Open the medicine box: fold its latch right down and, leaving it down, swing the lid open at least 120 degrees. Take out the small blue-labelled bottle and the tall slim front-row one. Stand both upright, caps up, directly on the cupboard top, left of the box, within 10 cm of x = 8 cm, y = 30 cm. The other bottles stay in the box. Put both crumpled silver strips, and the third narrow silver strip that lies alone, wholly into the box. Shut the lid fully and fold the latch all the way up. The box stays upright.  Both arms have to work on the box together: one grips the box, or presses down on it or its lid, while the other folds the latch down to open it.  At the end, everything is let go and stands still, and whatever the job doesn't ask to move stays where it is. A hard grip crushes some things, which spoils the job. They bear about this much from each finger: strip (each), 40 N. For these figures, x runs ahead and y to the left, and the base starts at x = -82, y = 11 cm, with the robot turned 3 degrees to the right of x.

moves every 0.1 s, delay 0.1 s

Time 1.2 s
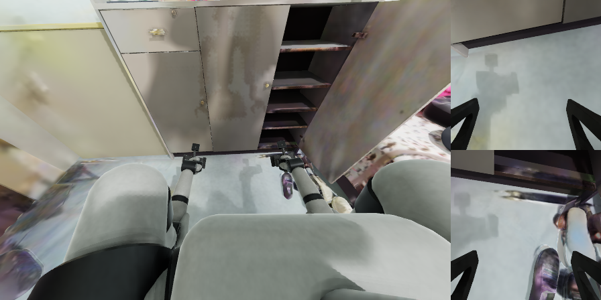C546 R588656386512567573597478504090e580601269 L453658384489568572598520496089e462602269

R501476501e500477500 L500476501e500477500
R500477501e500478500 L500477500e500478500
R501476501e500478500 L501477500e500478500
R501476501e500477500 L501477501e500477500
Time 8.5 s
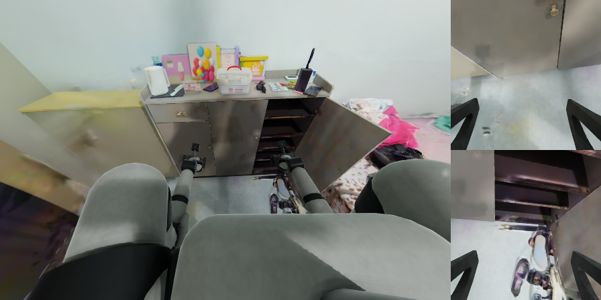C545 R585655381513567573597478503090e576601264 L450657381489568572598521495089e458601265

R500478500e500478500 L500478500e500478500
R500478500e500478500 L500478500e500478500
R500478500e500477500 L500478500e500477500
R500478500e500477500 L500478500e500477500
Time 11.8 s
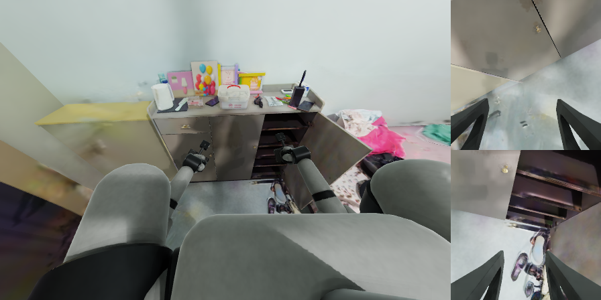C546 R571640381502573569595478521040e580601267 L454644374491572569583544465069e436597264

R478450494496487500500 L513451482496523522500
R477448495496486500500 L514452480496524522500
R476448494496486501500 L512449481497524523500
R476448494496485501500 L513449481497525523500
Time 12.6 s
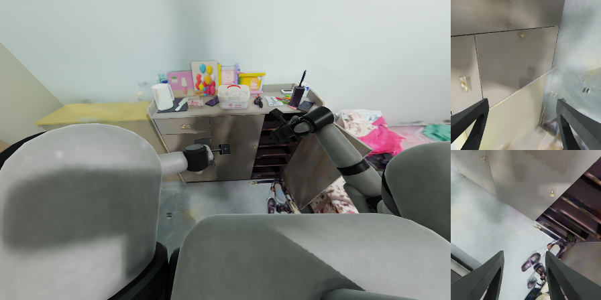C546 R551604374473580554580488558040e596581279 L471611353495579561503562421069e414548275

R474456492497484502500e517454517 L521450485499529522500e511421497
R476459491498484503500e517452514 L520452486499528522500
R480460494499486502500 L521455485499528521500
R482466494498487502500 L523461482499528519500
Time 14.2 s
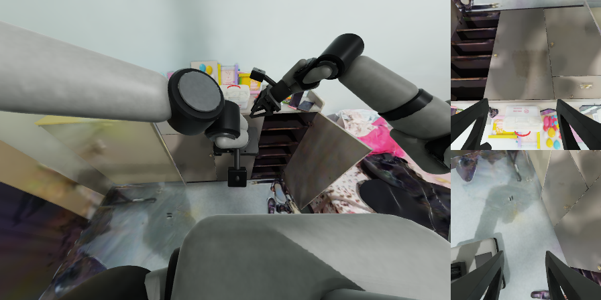C546 R518564360435575516526502597040e603543290 L501572323500585552400499502069e428493259

R501498502 L500496502
R501497502 L500496502
R501497502 L500496502
R501498502 L500497502
R501498502 L500497502
R500498501 L500498501
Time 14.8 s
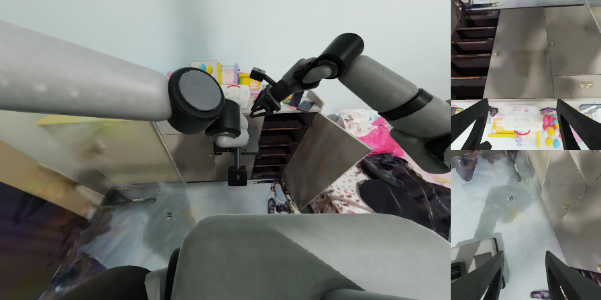C546 R519564360435575516526502597040e603543291 L501572323500585553400499501069e428492259

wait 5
B505500500
B510500501
B515499500
B518499500
B519499500
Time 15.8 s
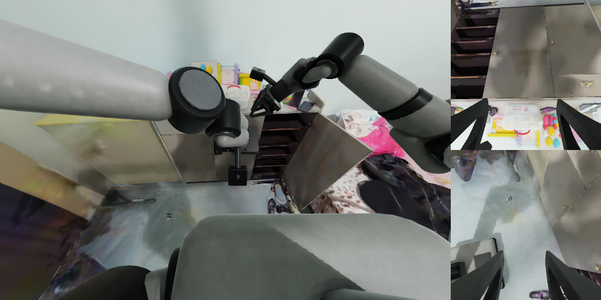C546 R519562361435575516526501597040e604541291 L502570324500585553400499501069e429491260

B519499500
B519498500
B519498500
B519498500
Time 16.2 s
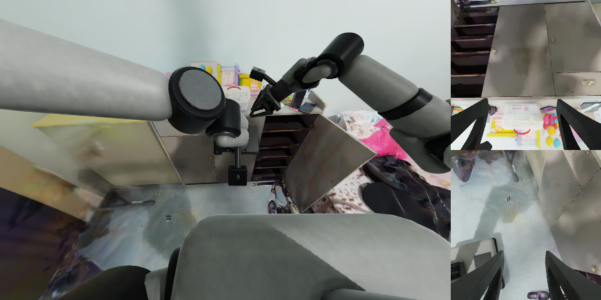C546 R521562362436575517527501596040e605541292 L503570325500585553400499502069e430491261

B519498500
B519498500
B519498500
B519498500
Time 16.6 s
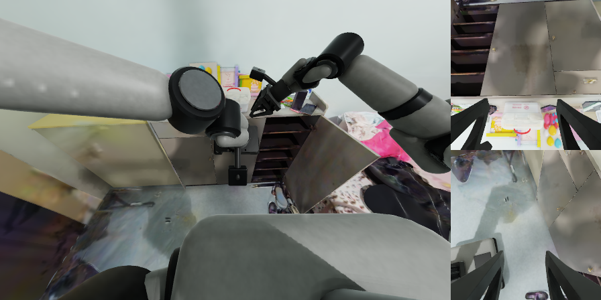C547 R522565355436575518528501596040e605544283 L504573318501585553400499503069e430493255

B519498500
B519498500
B519498500
B519498500
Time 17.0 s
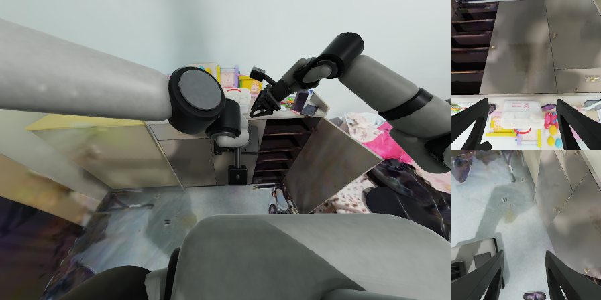C546 R523563361435575516525501597040e608543291 L506572324500585553400499501069e433492258

B519498500
B519498500
B519498500
B519498500
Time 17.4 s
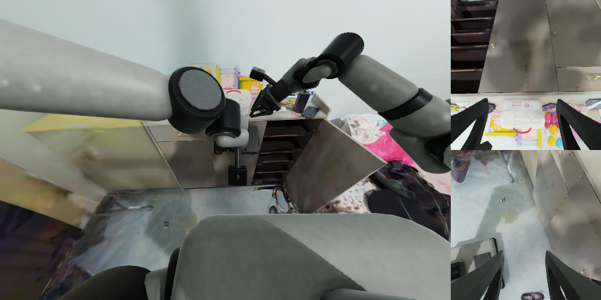C546 R522563359436575517527501596040e606542288 L505571322501585553400499502069e431491258

B520498500
B520499500
B520499500
B519498500
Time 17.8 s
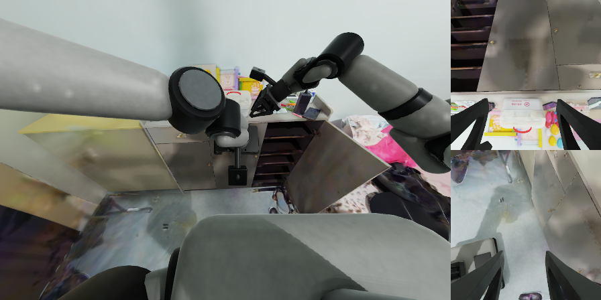C546 R522564357435575516526501597040e607543287 L505572320500585553400499501069e432492255

B519498500
B519498500
B519498500
B519498500
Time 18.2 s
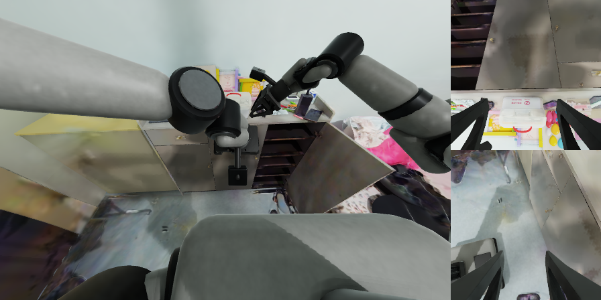C546 R524562358436575517527501596040e607541287 L506570322501585553400499502069e432491258

B519498500
B519498500
B519498500
B519498500
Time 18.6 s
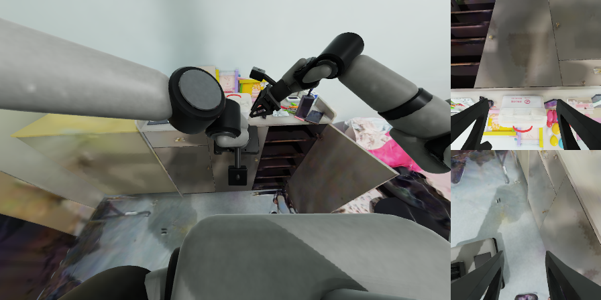C546 R527562358436575517527501596040e611541288 L509570321500585553400499502069e436491257

B519498500
B519498500
B519498500
B519498500
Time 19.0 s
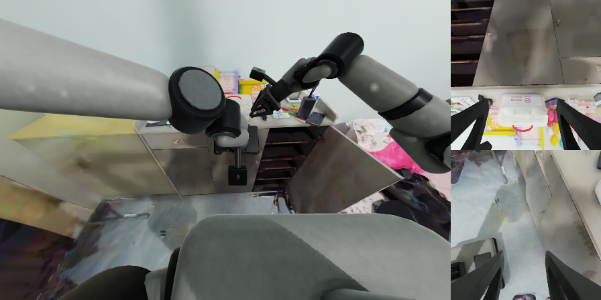C546 R525562358436575517527501596040e609541287 L508570322501585553400499503069e434491258

B519498500
B519499500
B519499500
B519498500
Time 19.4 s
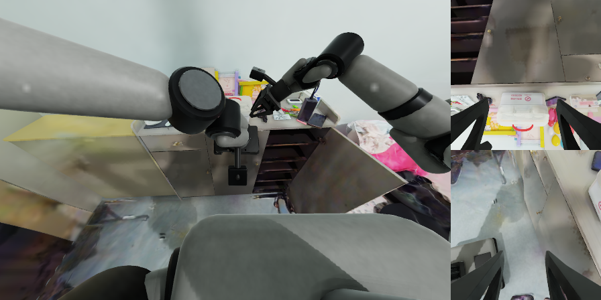C546 R523562360435575517526501596040e608541290 L506570323500585553400499502069e433491259

B519498500
B519498500
B520498500
B520498500
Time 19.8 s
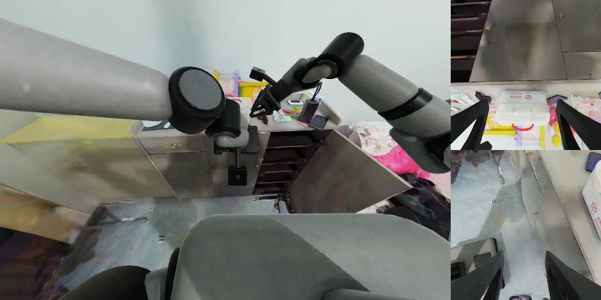C545 R522563360435575517526501597040e607542290 L505571323500585553400499502069e431492258

B520498500
B519498500
B519498500
B519498500
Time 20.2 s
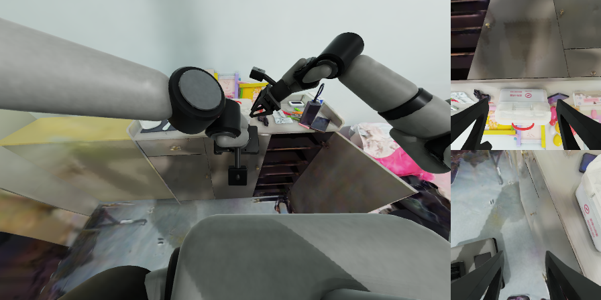C546 R523561360436575517527501596040e607541289 L506570323500585553400499502069e432490259

B519498500
B519498500
B519498500
B519498500
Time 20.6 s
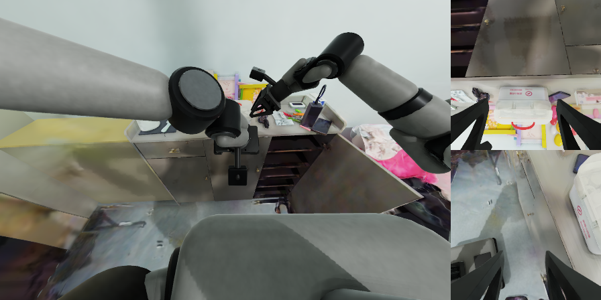C546 R523563359436575517527501596040e606543288 L505571322501585553400499503069e431492258

B519498500
B519498500
B519498500
B519499500
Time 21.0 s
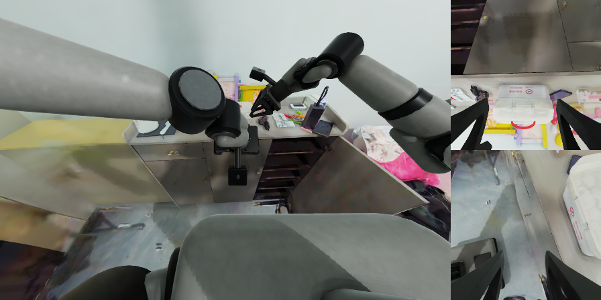C546 R517562357435575517526501596040e602541287 L500570321500585553400499502069e427491256

B519499500
B519498500
B519498500
B519498500
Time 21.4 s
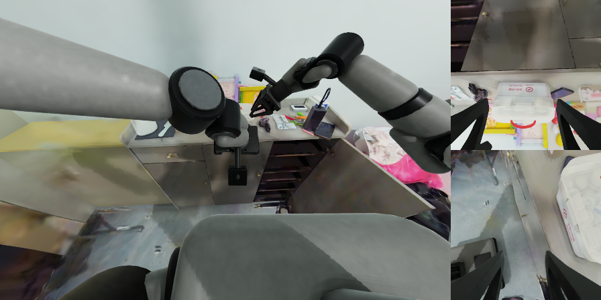C547 R522563357435575516525501597040e607542288 L505571320500585553400499501069e432492255

B519498500
B520498500
B520498500
B520498500
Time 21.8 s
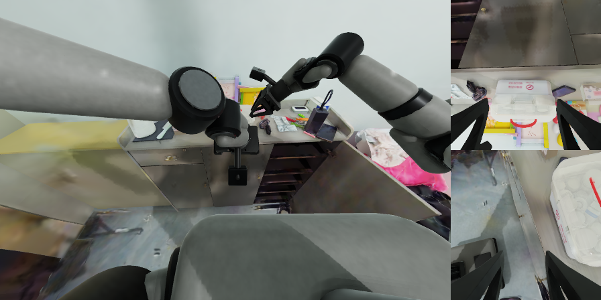C546 R521565359435575517526501596040e605545289 L504573322500585553400499502069e430494258

B519498500
B519498500
B519498500
B519498500
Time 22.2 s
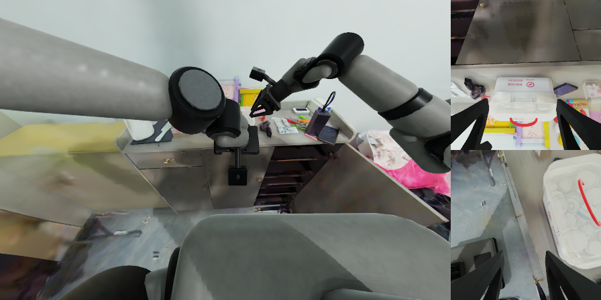C547 R522564355436575517527501596040e606543285 L505572319500585553400499502069e431493255

B519498500
B519498500
B519498500
B519499500
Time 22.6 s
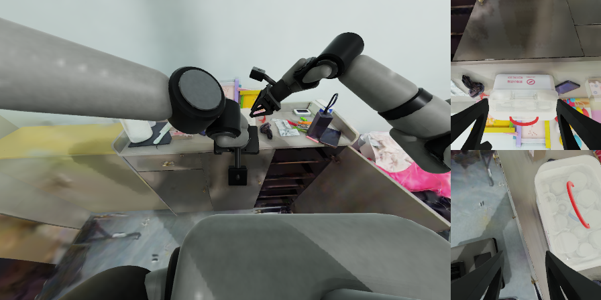C546 R524563359435575516526501597040e608542289 L507571322500585553400499501069e433492257

B519499500
B519499500
B519498500
B519498500
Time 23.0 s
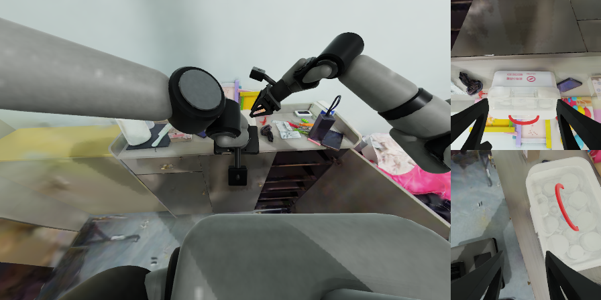C546 R522565358436575517527501596040e606544288 L504573322500585553400499502069e431494257

B519498500
B519498500
B519498500
B519498500
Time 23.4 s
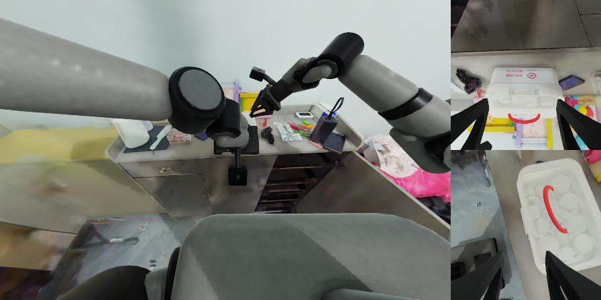C546 R524562360435575517526501596040e609541290 L507570323500585553400499502069e434491259

B519498500
B520498500
B520498500
B520498500
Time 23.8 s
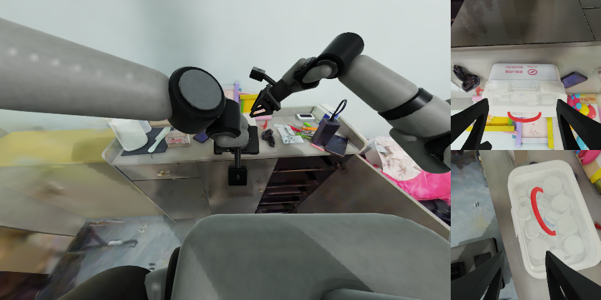C547 R522563356435575516526501597040e606542286 L504571319500585553400499501069e431491255

B519498500
B519498500
B519498500
B519498500
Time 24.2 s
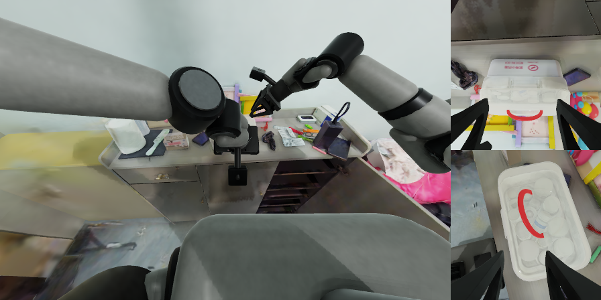C546 R517563356436575517527501596040e601542286 L500571320501585553400499502069e426491256

B519498500
B519498500
B519498500
B519498500
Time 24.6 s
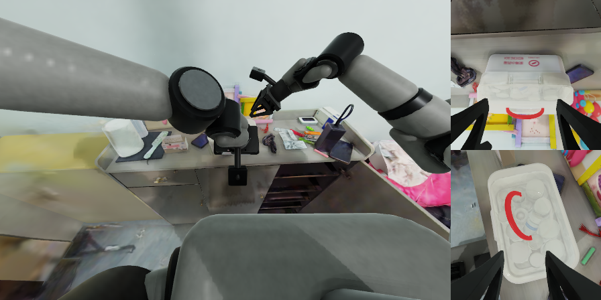C546 R525563359435575516526501597040e609542289 L507571322500585553400499501069e434491258

B519498500
B519498500
B514499500
B509499500
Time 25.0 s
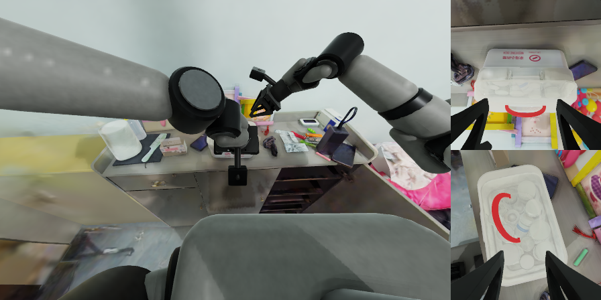C546 R522565358436575517527501596040e606544287 L504573321500585553400499502069e431493257

hold
hold
hold
hold
R499510505500500500481 L500505508497501500500
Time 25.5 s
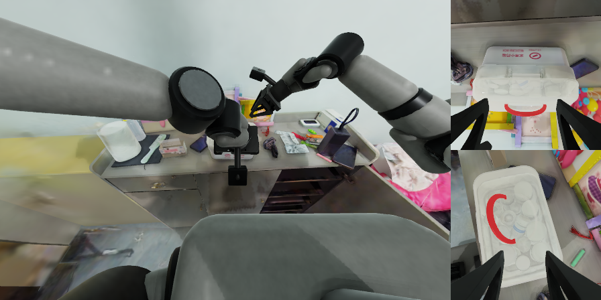C547 R523564355436575517527501596040e607543284 L505572318500585553400499502069e432493255

R498520510500501500481 L499511517493501500500
R498526511499501501471 L500514521492501499500
R497528509499501501482 L503515518491502498500
R499524506499501500494 L504514515492502499500e509502522
